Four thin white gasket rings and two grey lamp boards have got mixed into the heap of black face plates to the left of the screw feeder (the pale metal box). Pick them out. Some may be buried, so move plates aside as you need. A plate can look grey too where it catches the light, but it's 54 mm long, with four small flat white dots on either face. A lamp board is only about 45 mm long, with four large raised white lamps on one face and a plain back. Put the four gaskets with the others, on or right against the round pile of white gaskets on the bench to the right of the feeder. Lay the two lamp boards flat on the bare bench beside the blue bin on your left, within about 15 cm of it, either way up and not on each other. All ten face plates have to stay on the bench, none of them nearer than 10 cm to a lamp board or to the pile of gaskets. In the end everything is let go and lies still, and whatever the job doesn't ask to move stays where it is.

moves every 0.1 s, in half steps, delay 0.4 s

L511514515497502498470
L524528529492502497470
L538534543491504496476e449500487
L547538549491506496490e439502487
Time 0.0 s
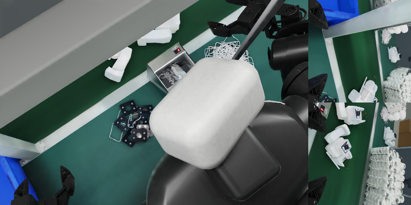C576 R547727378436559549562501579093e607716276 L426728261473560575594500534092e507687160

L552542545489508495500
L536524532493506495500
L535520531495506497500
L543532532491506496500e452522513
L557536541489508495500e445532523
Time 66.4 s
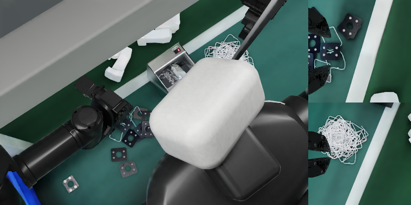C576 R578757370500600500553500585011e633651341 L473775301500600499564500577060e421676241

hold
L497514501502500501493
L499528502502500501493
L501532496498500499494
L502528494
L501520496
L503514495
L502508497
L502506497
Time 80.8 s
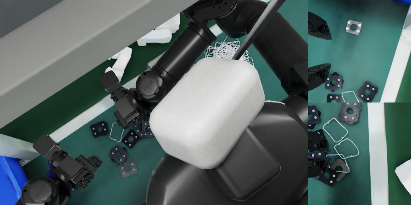C576 R484777299500600500584500555011e549677346 L451763257501600500564500577051e419656190

R500502500500502500489
R501500503500500500495
hold
hold
hold
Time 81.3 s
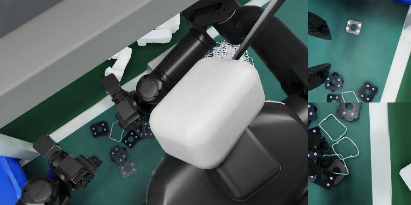C576 R484782298500600500584500555006e549681344 L451763257501600500564500577051e419656190

R489494505
R478490507
R472474505
R476462503
R484450501
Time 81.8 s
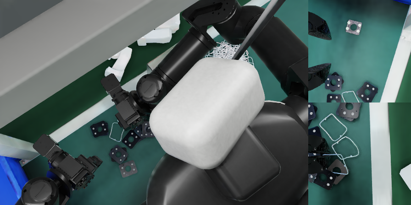C576 R484781299500600500584500555001e549681344 L451763257501600500564500577051e419656190

R494442498
R497450498e508488510
R497460501e504490508
R498480499
R498492499
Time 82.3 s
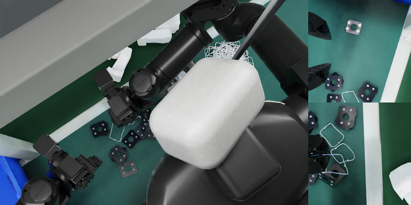C576 R480773300500600500584500555001e547678345 L451763257501600500564500577051e419656190

R500500500
hold
R505476503
R510454507499498502500
R513422516497496505500
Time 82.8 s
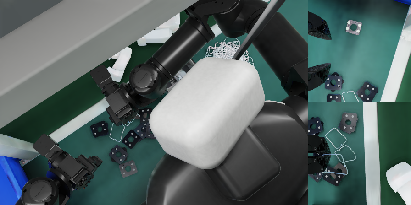C576 R480767300500600500584500555001e549675347 L451763257501600500564500577051e419656190

R519402522497496505500
R526394532498496506500
R536396536498494506500e558432540
R552412548498494506500e578432539
R561424559500494507500
R564454556499496504500
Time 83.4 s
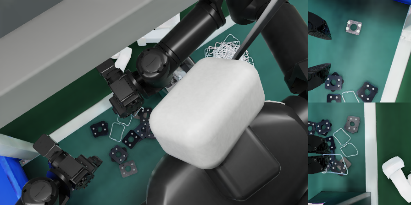C576 R484750304498600498582503557001e556668353 L451763257501600500564500577051e419656190

R557474548499498504500
R557486541498498503500
R537490528
R537494528499498502500
R548496533498496503500
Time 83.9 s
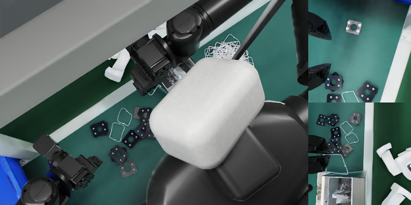C576 R498733316494600496579507560001e576655360 L451763257501600500564500577051e419656190

R557496544499498504500
R539498532
R540500527
R552500531499498502500
R562500540
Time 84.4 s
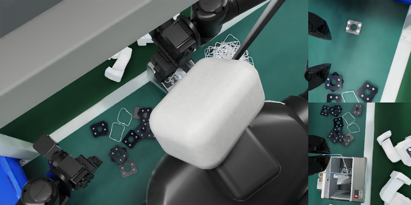C576 R511731325492599494578510562001e594652360 L451763257501600500564500577051e419656190

R541500528
R541500525
R556502528501500498500
R566502535
R542502524501502498500
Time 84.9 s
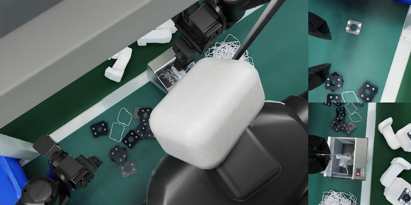C576 R523731333491599494577511563001e610650356 L451763257501600500564500577051e419656190

R543502522502504497500
R558504525
R566504531502504497500
R543502522
R544510518
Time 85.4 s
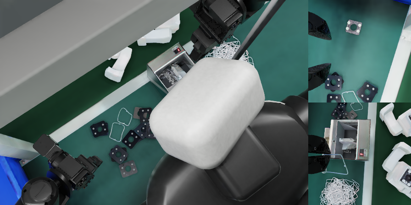C576 R536731340492600495577510562001e621649350 L451763257501600500564500577051e419656190

R557520520501502498500
R568526525502504497500
R543516515
R538530509501502496500
R542548507
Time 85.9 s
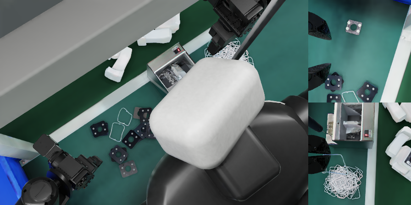C576 R549732346493600496579508561001e631648343 L451763257501600500564500577051e419656190

R551558503501504496500
R533538501
R520542492
R516560491501502498500
R523572484499502494500
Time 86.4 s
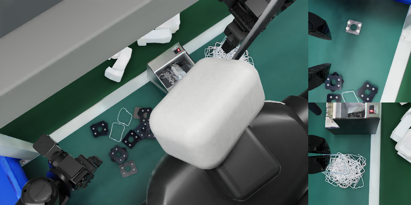C576 R561741350496600498580505560001e637648338 L451763257501600500564500577051e419656190

R515548486
R513550487499500497500
R511562491502502497500
R515570481
R512564486
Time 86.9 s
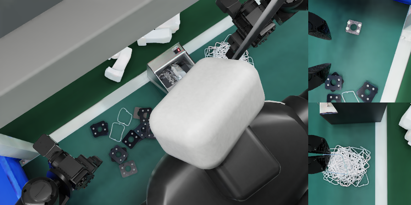C576 R567754348498600499581502558001e637650337 L451763257501600500564500577051e419656190

R510562490
R506544492
R505526493
R501510498500500500514
R499504497500500500511
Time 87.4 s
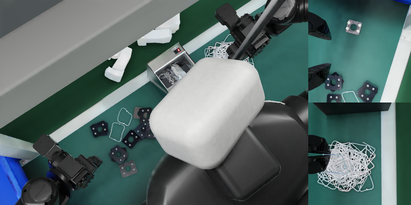C576 R569769347499600500582501557001e635653339 L451763257501600500564500577051e419656190

R499502497500500500508
hold
hold
hold
hold
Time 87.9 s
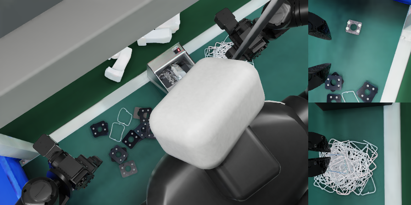C576 R569774347500600500582500557010e633655340 L451763257501600500564500577051e419656190

R501482498
R500464500
R498444503
R497432505
R495444507
R495460507
R498478503
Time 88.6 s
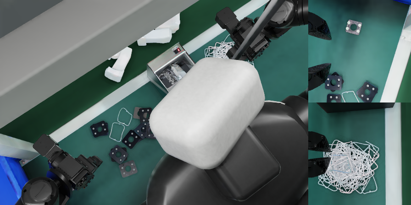C576 R570769345500600499582500557011e635653339 L451763257501600500564500577051e419656190

R498492503
hold
hold
hold
R489480502
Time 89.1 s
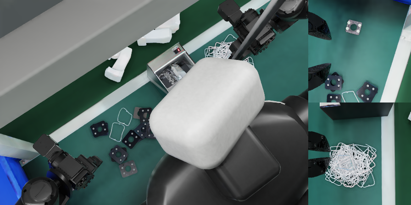C576 R569759346500600500582500557011e638651336 L451763257501600500564500577051e419656190

R479462503499498502500
R454438503499496504500
R439424504498496506500
R420424496497494508500
R412430493498494506500
R416452484498494506500
R425472482501496506500
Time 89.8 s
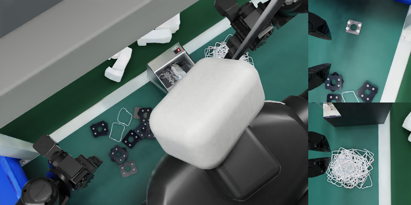C576 R564750345499600498581502558011e636650338 L451763257501600500564500577051e419656190

R433480478499496504500
R459488486
R459494486
R443496478499498502500
R431496470497494505500e446522529
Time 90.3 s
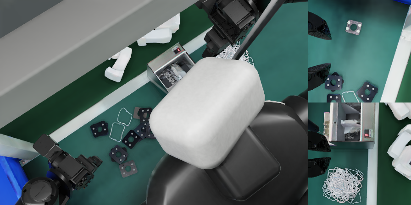C576 R546738343495600496579507560011e628650346 L451763257501600500564500577051e419656190

R461498483e470520516
R460500480
R445500474499498502500
R433500466
R459500482
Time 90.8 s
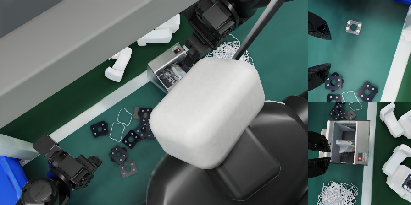C576 R531736337492600495577510563011e616652353 L451763257501600500564500577051e419656190

R461502478
R446502473501500498500
R436502463501496496500
R460502477
R460506480
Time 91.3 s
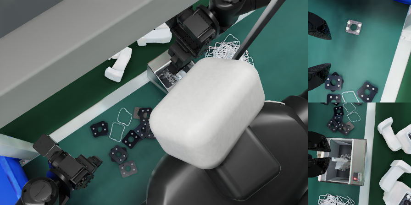C576 R519736332491599494576511564011e604655357 L451763257501600500564500577051e419656190

R448510474501500498500
R438510463502498497500e415500505
R464506475e444490503
R465516481
R453528477501498498500
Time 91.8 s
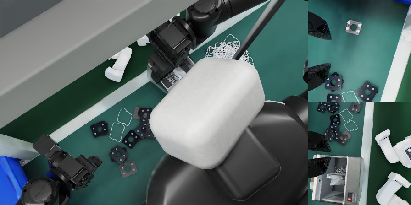C576 R508736326492600495576509564011e591657360 L451763257501600500564500577051e419656190

R444534469502496497500
R465522481
R474532485
R467550487502500497500e449512487
R461562478e437516479
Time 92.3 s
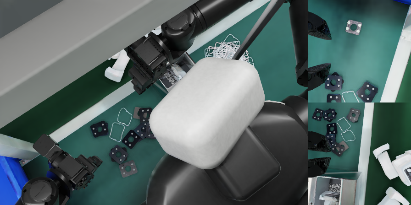C576 R494741318495600496575506566011e573659359 L451763257501600500564500577051e419656190

R478536490
R485540494502500497500
R478558493
R477570487501498496500
R488544492
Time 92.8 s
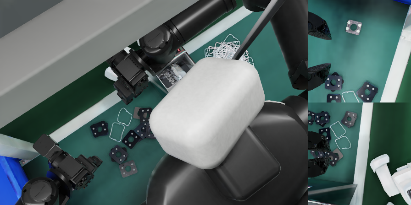C576 R485751314496600498574504567011e560663356 L451763257501600500564500577051e419656190

R489536495
R488540497501500498500
R492542494
R492534494501498498500
R493528495
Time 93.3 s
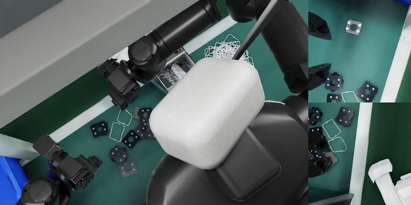C576 R480762312499600499574502567011e552668352 L451763257501600500564500577051e419656190

R495520497
R498516499
R498514499e503520492
R499514497e503522492
R499512497
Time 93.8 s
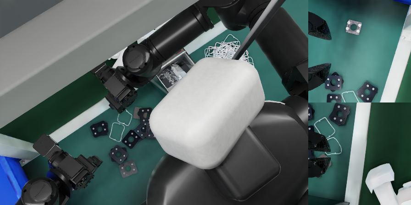C576 R478771312500600500574500568011e548671348 L451763257501600500564500577051e419656190

R500512500
R498512499
R499510497
R498506499
R498504499
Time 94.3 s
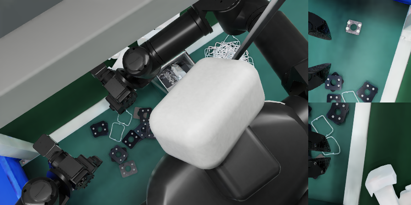C576 R478774312500600500574500568011e548674347 L451763257501600500564500577051e419656190

hold
hold
hold
hold
hold
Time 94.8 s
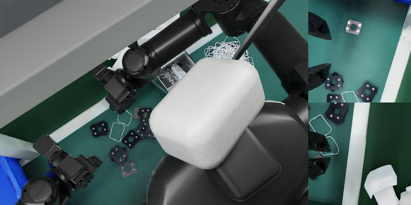C576 R478775311500600500574500568011e548675346 L451763257501600500564500577051e419656190

R497512501500488500500
R496522502500474500500
R497526508503484499500
R496526509
R499518502e507526490
R500512500e510526492
R501506498
hold
R501500503500500500489
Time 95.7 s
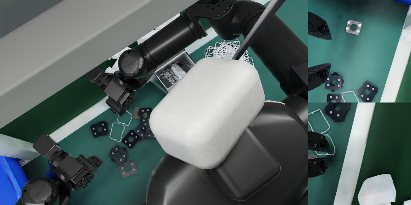C576 R477781312500600501565500576011e545676344 L451763257501600500564500577051e419656190

R501500503500500500489
R501498503500502500495
hold
hold
hold
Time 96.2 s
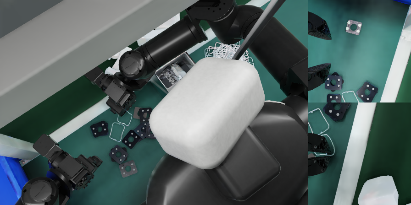C576 R477782311500600500565500576003e546679343 L451763257501600500564500577051e419656190

R500486500
R500472500
R496456502
R496450502
R496458502e510494510
R498468503e510498507
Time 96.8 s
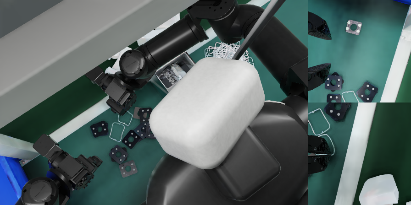C576 R478780311500600500566500575000e547678344 L451763257501600500564500577051e419656190

R498486499
R499496497
hold
hold
hold
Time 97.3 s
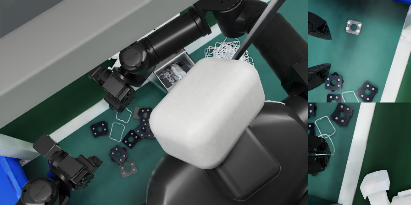C576 R477771312500600500566500575000e549676347 L451763257501600500564500577051e419656190

hold
R508478503
R515456506499500502500
R524424511497500505500
R533404515
R543398522498500506500
R551400525497500508500
R567416536498500506500e589436537
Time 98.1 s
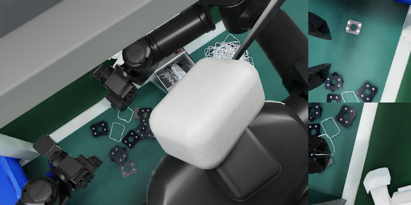C576 R480765312500600499566501575000e553673349 L451763257501600500564500577051e419656190

R577430543498498506500e598434531
R576456545
R565476540498500503500
R560486533
R539490524
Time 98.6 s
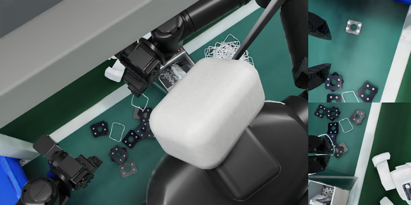C576 R494741319495600496566506575000e571662358 L451763257501600500564500577051e419656190

R540494523498502503500
R553496529
R562496540501502503500e574480488
R539496524
R541498525
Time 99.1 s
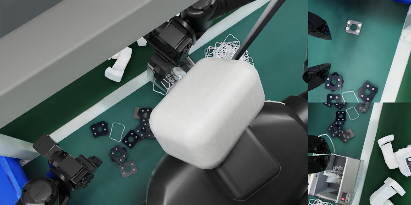C576 R510736327493600495565508575000e590655360 L451763257501600500564500577051e419656190

R553500529498498503500
R563500538
R541500528
R540500527
R553500532501500498500
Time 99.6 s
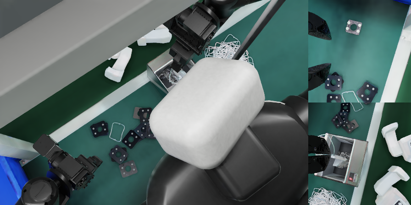C576 R522736334491599494565510576000e605652357 L451763257501600500564500577051e419656190

R563500543
R540500527
R541502528502502497500
R553502532
R562504540504502498500
